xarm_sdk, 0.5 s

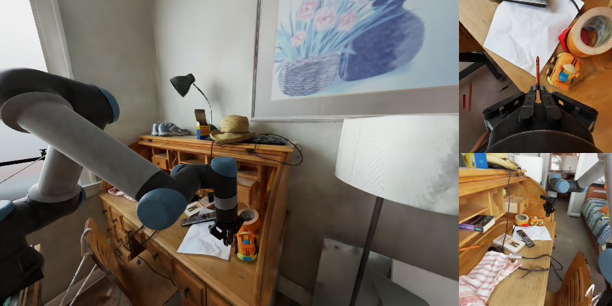R 422 -531 112, 8 0 -100, 80 -60 6, 7. Camera 93 -732 509, 84 50 -21, 51 -86 0
arm.set_servo_cartesian([421.6, -530.7, 111.8, 176.6, -2.8, 53.0])
arm.set_gripper_position(68)

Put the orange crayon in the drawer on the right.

arm.set_servo_cartesian([470.4, -474.1, 240.0, 163.6, 7.5, 102.8])
arm.set_gripper_position(0)
